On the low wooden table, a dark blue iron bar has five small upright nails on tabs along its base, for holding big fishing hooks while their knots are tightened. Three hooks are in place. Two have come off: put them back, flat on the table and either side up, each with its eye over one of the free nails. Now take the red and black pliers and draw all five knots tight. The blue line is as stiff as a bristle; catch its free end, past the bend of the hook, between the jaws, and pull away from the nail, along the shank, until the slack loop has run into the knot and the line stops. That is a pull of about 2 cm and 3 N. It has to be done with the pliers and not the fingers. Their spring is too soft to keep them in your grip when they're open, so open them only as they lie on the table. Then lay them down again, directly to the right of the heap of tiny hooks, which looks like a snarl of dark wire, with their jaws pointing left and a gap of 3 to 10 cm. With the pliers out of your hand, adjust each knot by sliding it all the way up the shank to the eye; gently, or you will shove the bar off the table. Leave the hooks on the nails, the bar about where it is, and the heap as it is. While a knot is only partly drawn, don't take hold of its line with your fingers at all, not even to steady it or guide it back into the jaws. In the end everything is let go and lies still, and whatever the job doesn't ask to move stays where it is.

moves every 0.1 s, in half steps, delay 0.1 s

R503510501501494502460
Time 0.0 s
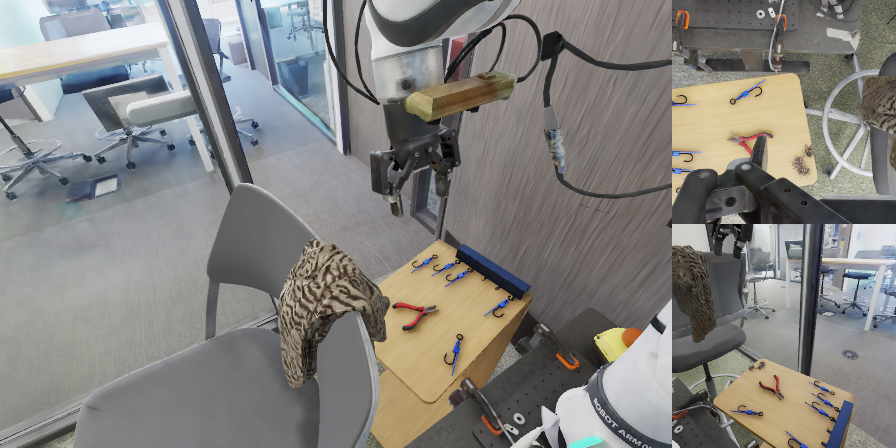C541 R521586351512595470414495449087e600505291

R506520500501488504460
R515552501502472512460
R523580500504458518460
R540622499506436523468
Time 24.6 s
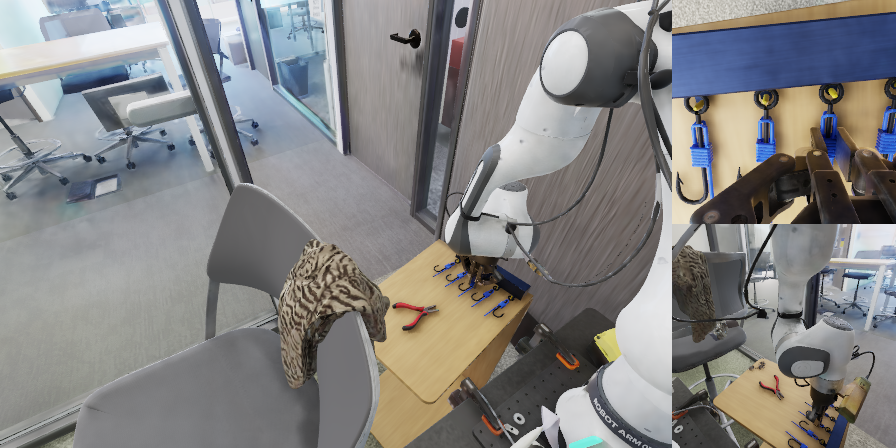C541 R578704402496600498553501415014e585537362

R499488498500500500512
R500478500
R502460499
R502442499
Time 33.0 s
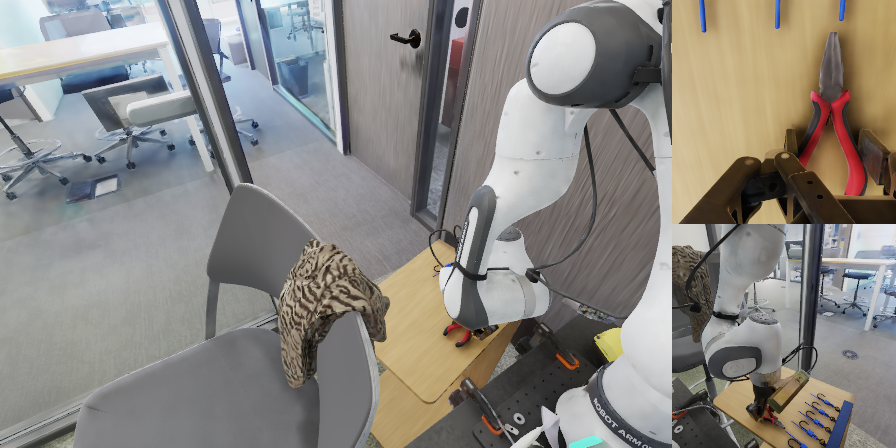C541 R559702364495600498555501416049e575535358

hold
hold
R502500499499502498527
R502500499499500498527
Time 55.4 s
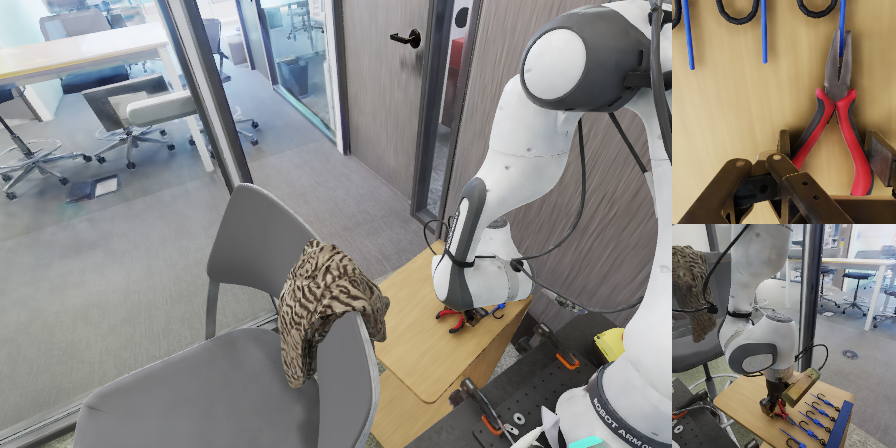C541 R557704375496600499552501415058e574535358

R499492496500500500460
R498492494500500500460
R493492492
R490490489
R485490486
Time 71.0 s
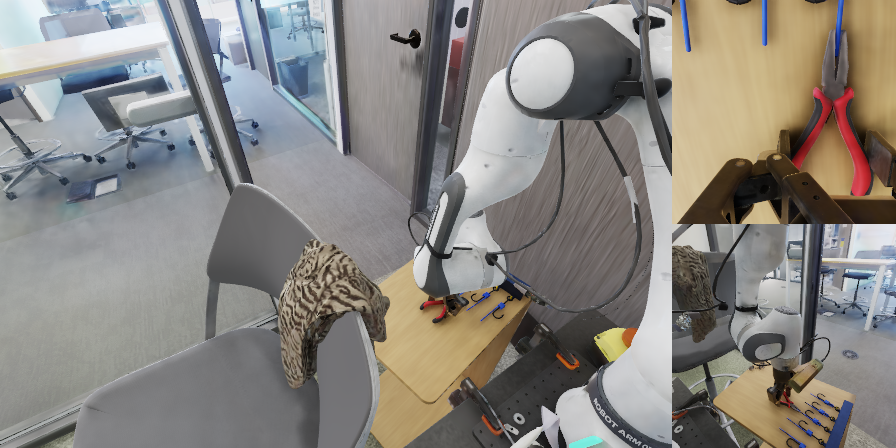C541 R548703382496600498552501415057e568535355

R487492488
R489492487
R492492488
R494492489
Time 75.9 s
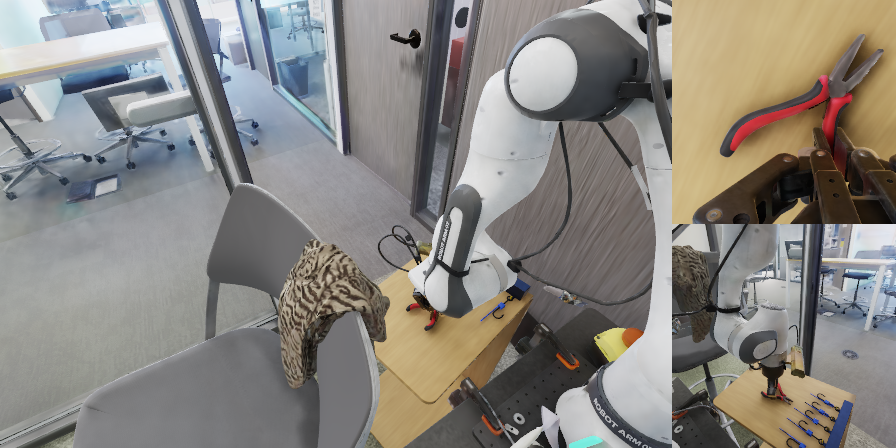C541 R542701375495600499593504462010e566533352

R496496567497510497490
R510498564497508497490
R518500545497508497490
R517504526497504499490
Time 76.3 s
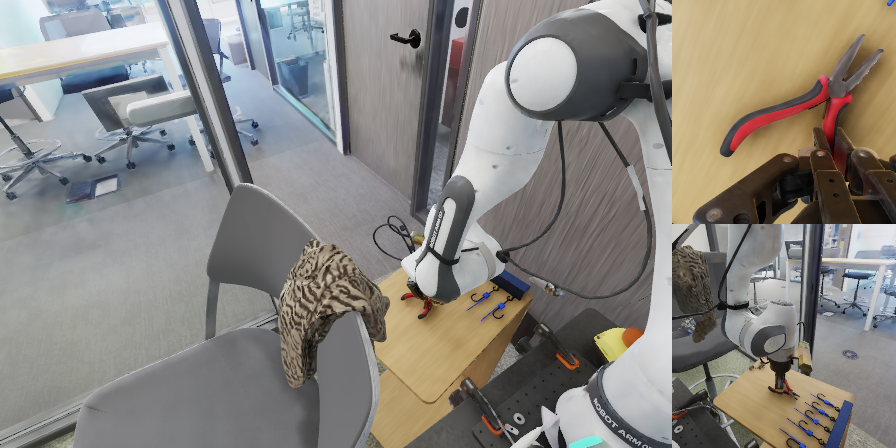C541 R541700384495600499592504460010e566533352

R513504512
R508506506
R506506504
R505506502
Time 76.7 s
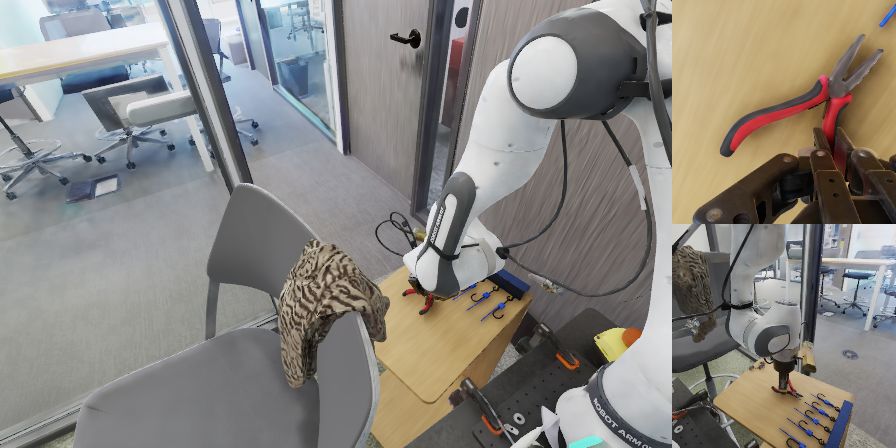C541 R542700386495600500591504459010e567533353

R505506502
R505506502
R504504505
R501504504
R499504503
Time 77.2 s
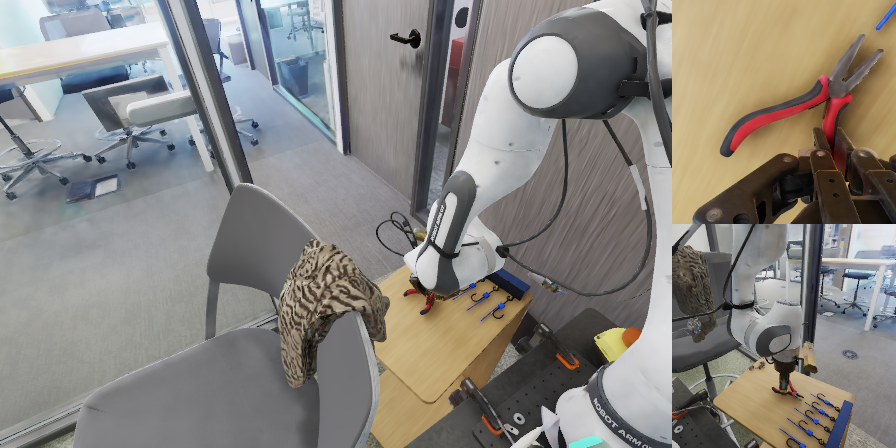C541 R543700386496600499591503459010e568533353

R497504499
R497502499
R497502497
hold
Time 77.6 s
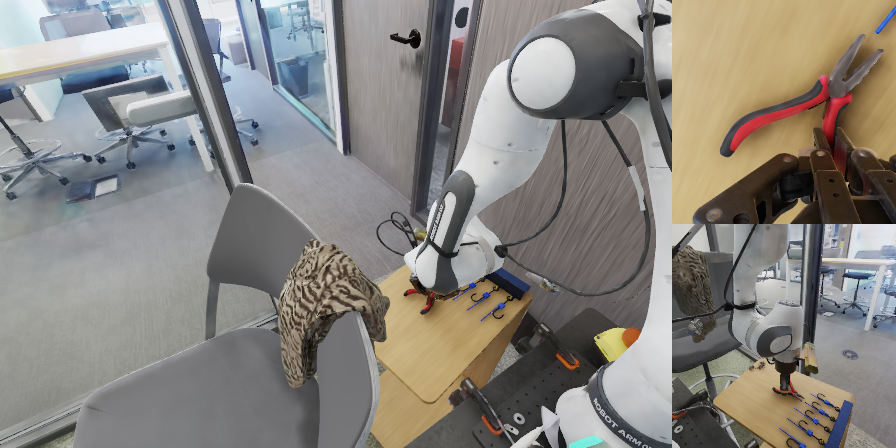C541 R543701386496600498591503459010e568534354

hold
hold
hold
hold
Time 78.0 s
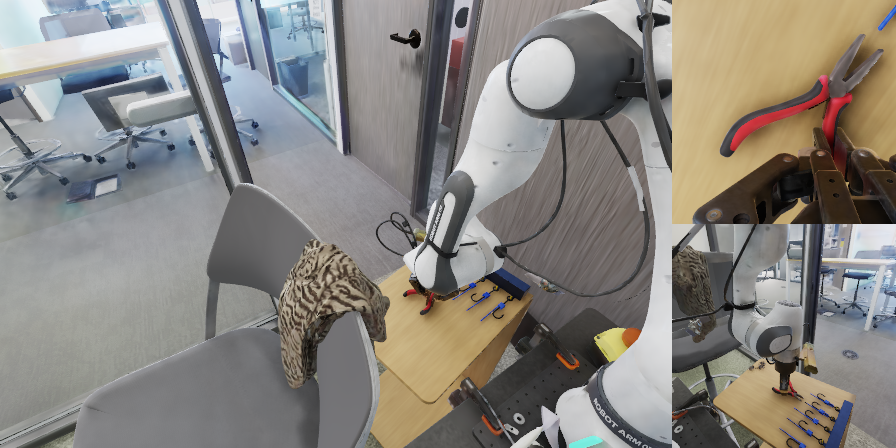C541 R543701386496600498591503459010e568534354

hold
R505500502
R510502505
R519504510
R529504517
R532504518
R530504519
R522502514
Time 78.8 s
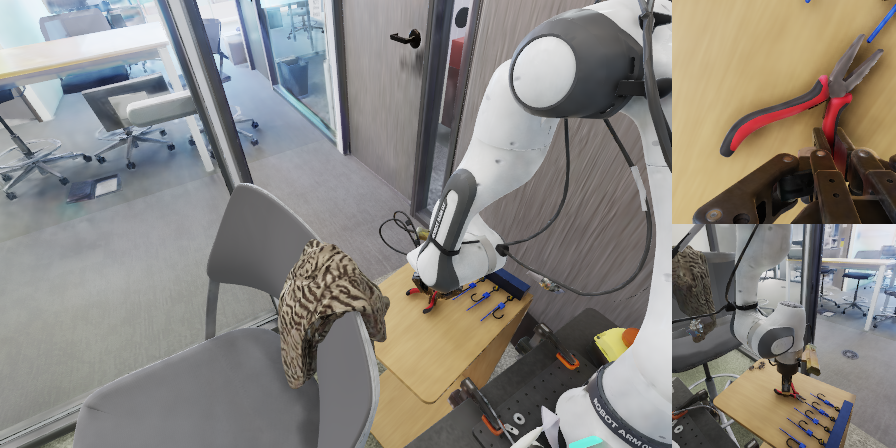C541 R545701387496600498591503459010e569534355

R513502508
R508502504500498500521
R505502502500498500521
R505492502500498500521
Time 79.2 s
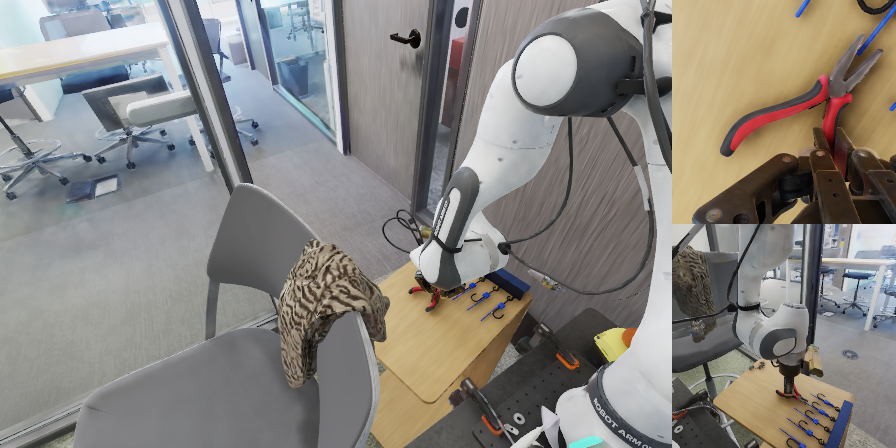C541 R547701388496600498591503459016e570534355

R505482502500498500511
R502470506499516498500
R497460510497534499500
R493462515497566497540
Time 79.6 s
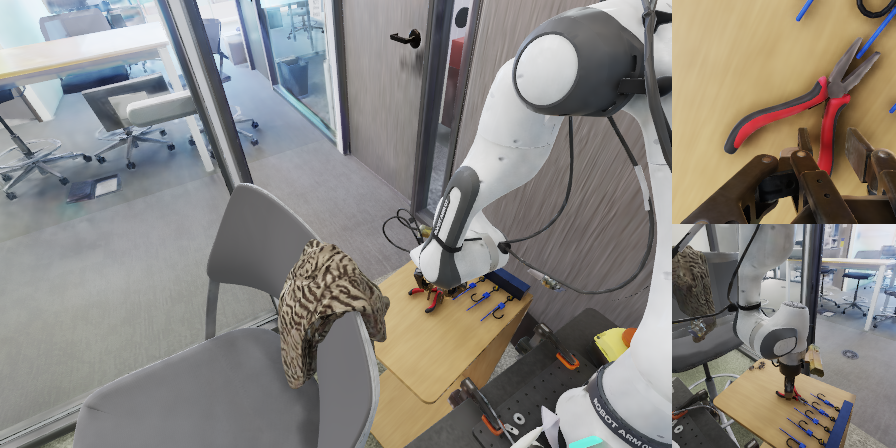C541 R547700389495600498590503456032e570534355

R485468518495590498540
R480476515495590498540
R481484511495582498540
R487502505497554497533
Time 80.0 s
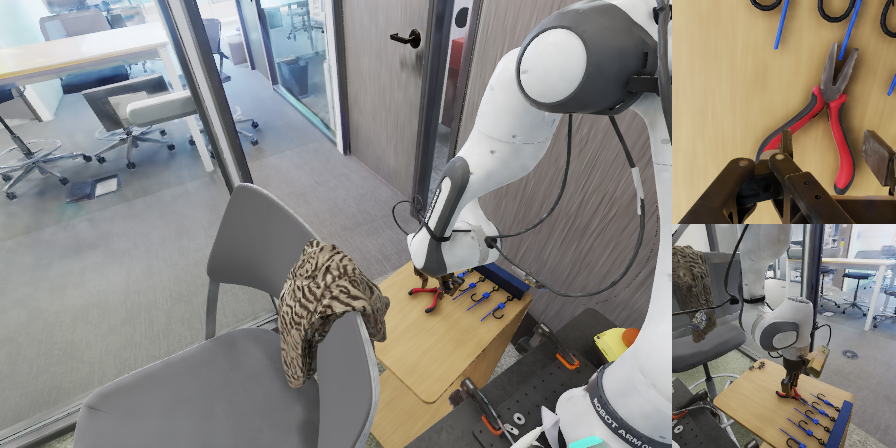C541 R545697392495600498567502426059e569532353

R494516502499532496523
R499532498499518498514
R501544497499512498500e488536527
R501538502499508498500
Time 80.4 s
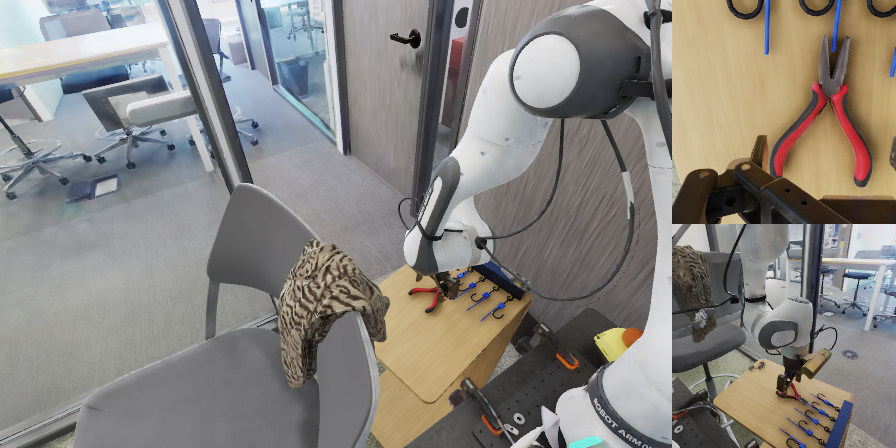C541 R544699392495600498554501416087e567533353

R499526504502506499500
R498514507502506499500
R498506507504506501500
R498502507504504501500
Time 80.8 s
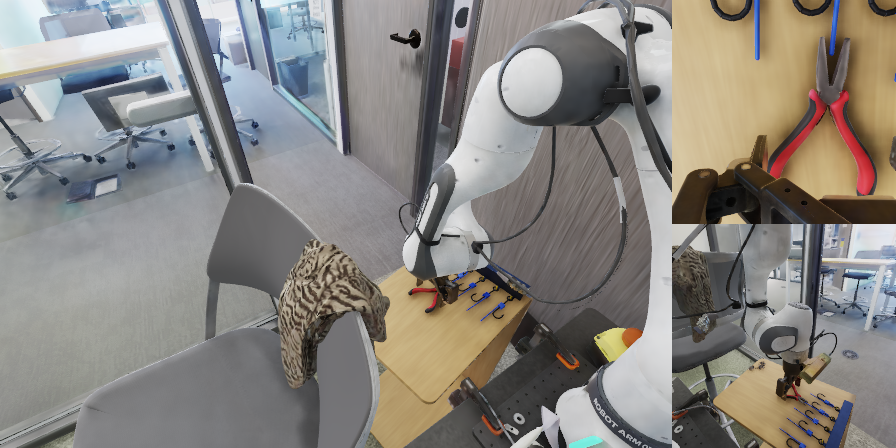C541 R544702392496600497553499415087e566536355

R498502505
hold
hold
hold
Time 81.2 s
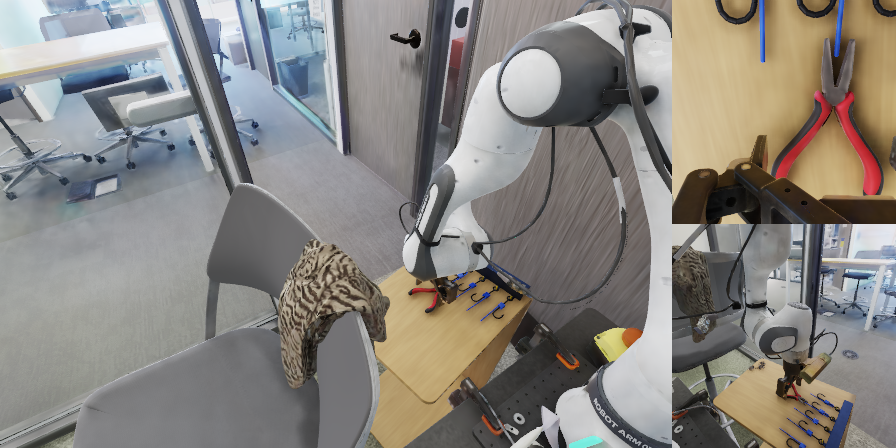C541 R544702393496600498552501415087e566536355

hold
hold
hold
hold
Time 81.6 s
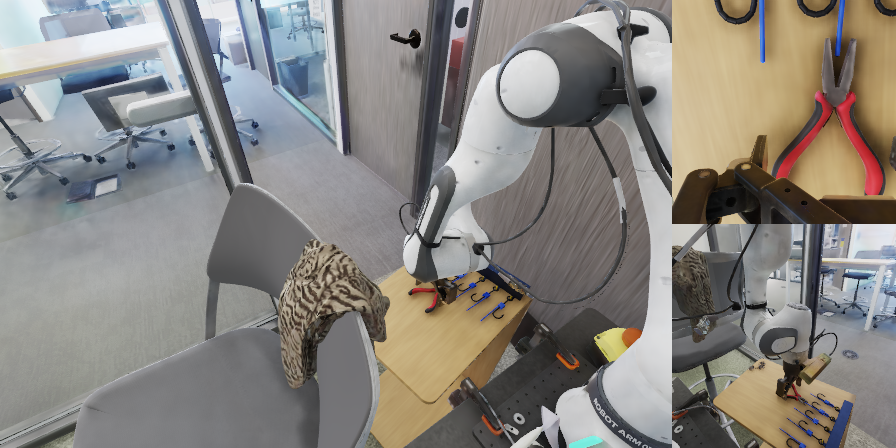C541 R544703393496600499552501414087e566537355

hold
R502498499500500500460
R502498499500500500460
R502496499500500500460
R501496497500500500460
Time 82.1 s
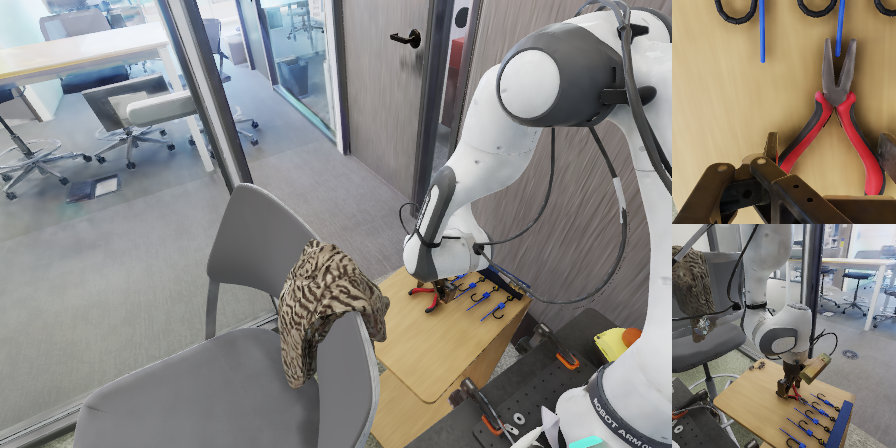C541 R544703393496600499552501414068e566537355

R501494497500500500460
R501494497500500500460
R499494496500500500460
R498492494500500500460
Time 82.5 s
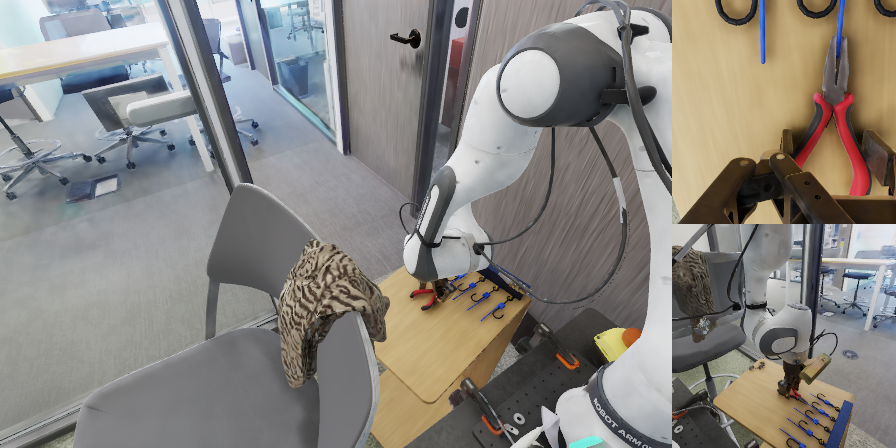C541 R544703393496600499552501414054e566537355

R493492492
R488492489
R483492487
R478490485
R478490485
R475490483
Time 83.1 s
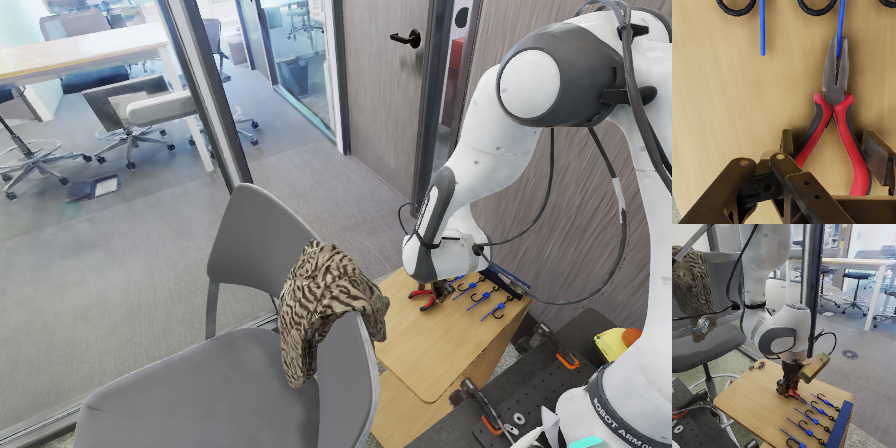C541 R543703392495600499552501414054e566537355

R477490483
R478490485
R483490487
R485490488
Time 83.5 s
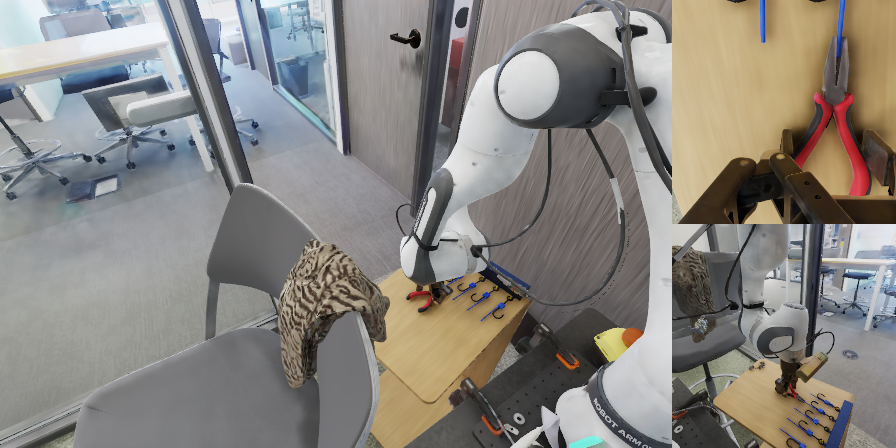C541 R541703391495600499552501414054e565537355

R488490489
R488490491
R488492491
R494492496
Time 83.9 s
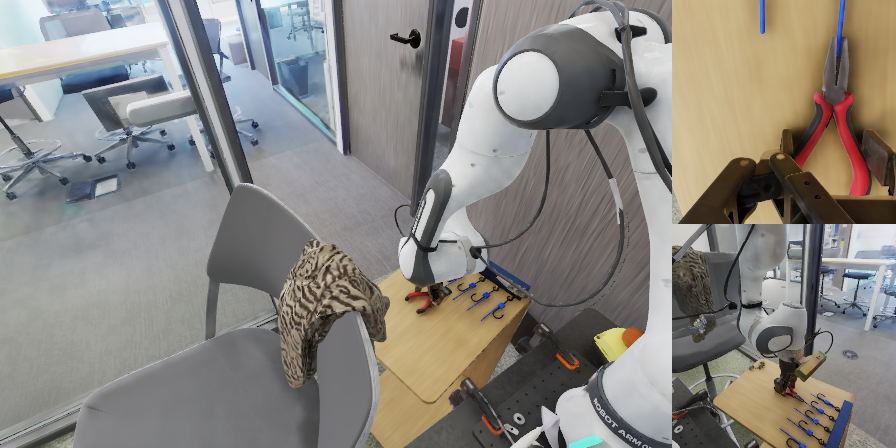C541 R540703391495600499552501415054e564536354

R499492498
R500494500
hold
hold
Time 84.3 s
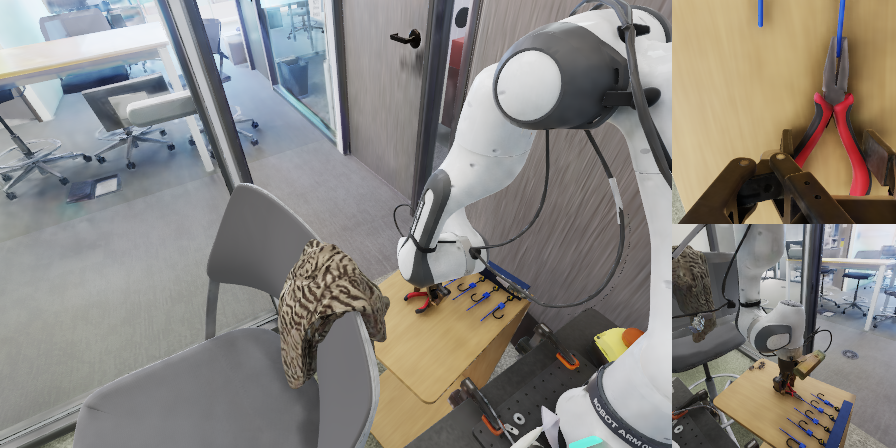C541 R539702390496600499552502414054e563536353

hold
hold
hold
R499504498497500499527
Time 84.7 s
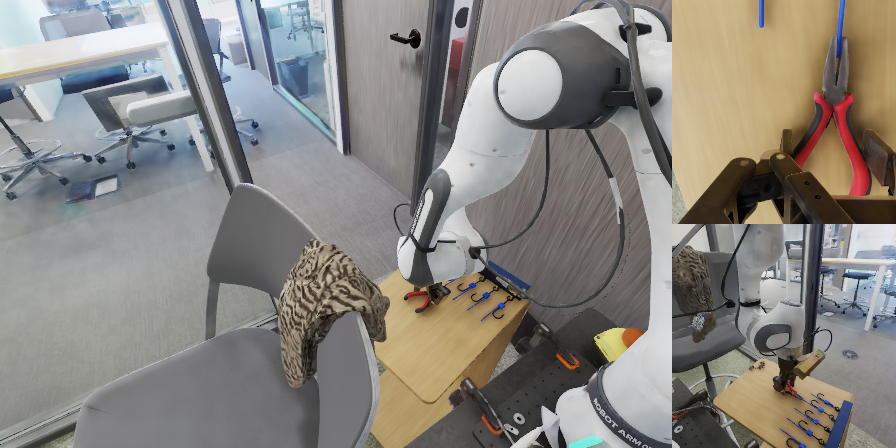C541 R539701390496600499551502414054e563535353

R499504498497500499527
R499492498497500499527
R501478504498500501519
R508466506500482500509
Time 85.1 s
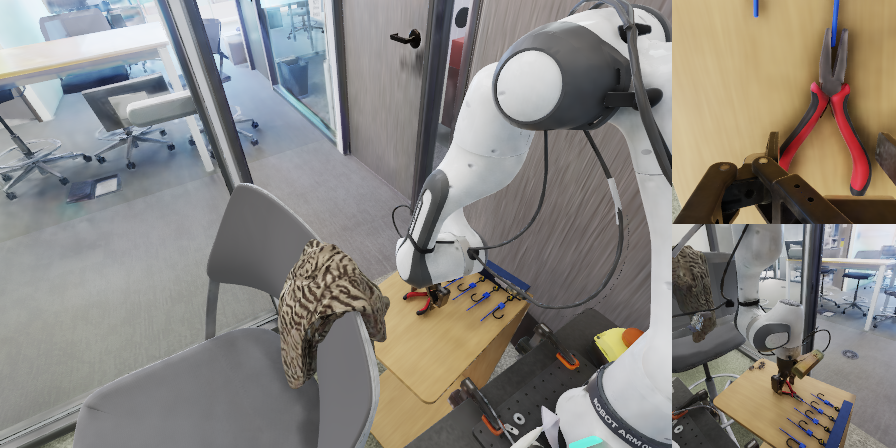C541 R538701389496600498552500415076e563535352

R518458502503466501500
R525468491504436501460
R529480481504412501460
R531490481504412501460
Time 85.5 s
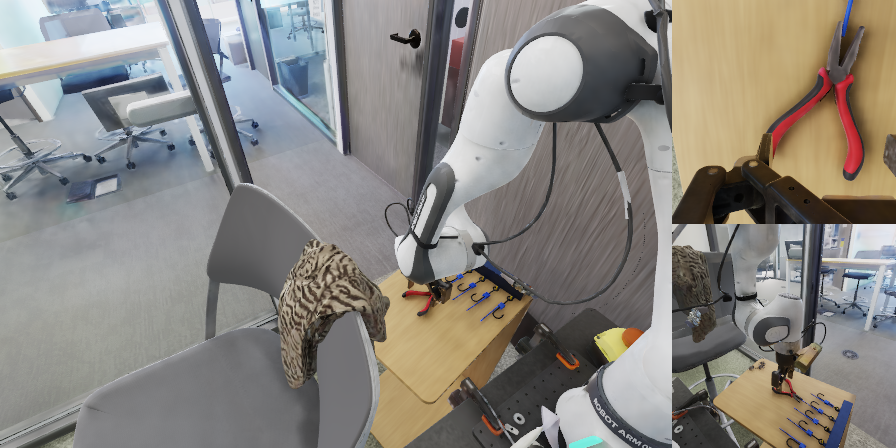C541 R537696388496600498567501426076e564531349

R531498485504422501464
R522510497505448502474
R515520505505470502484
R508530512506484504494
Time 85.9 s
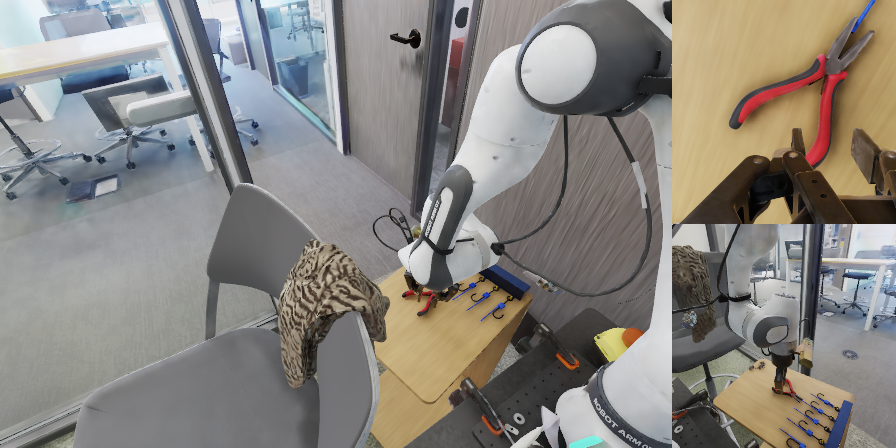C541 R540696383497600496589501453037e566530349

R505540515506492504500
R506538517505494502500
R506534517503496503500
R503526520503496503500
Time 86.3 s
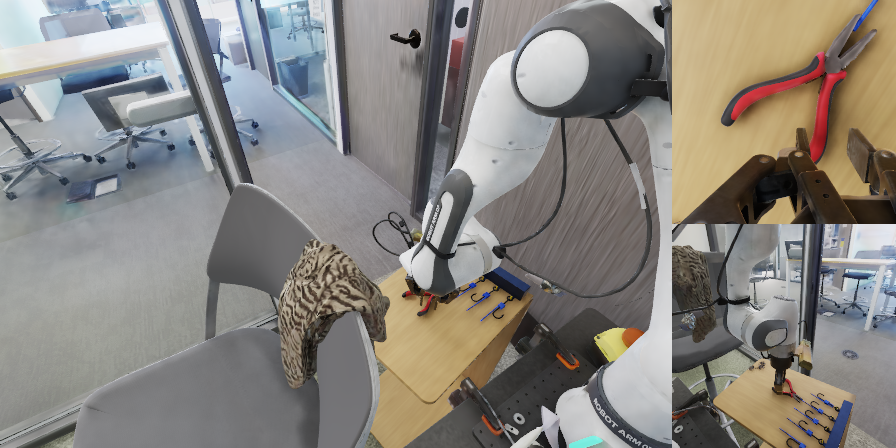C541 R541698382498600496590501456034e566531350

R500522525506496504500
R498520526506496504500
R498520526506496504500
R501520521
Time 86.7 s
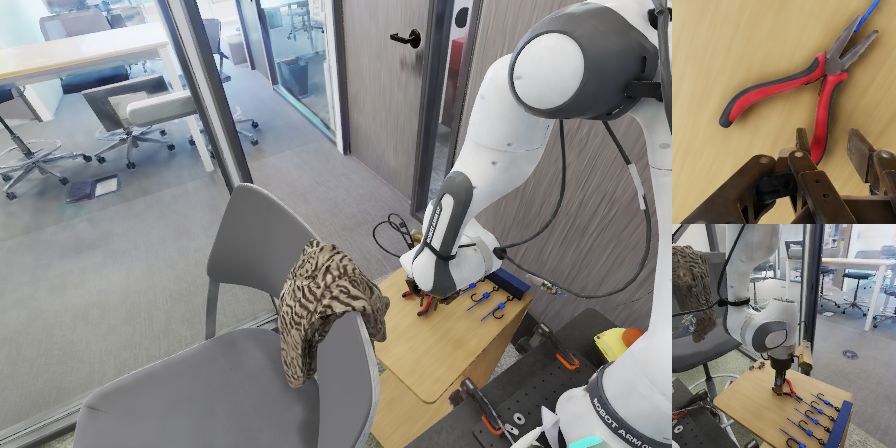C541 R541699383497600497590501457034e566532351

R501516515
R498510507
R496504501
R495498498
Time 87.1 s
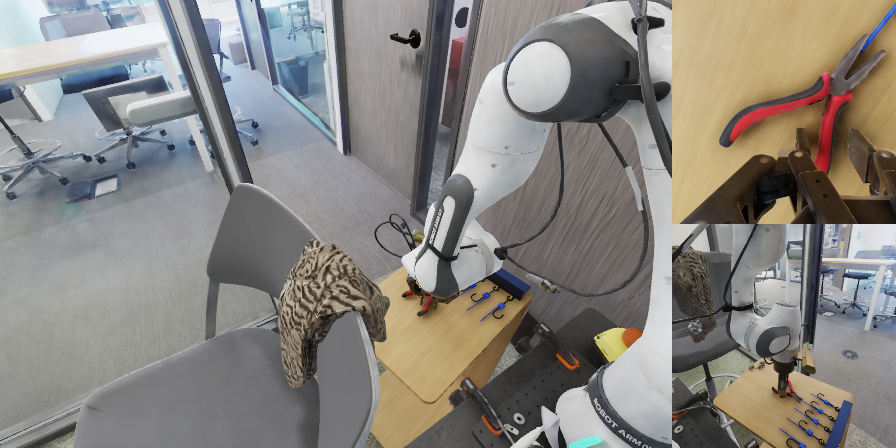C541 R542701385496600498591503458034e566534354

R497494497
R499494498
R502494499
R502494499
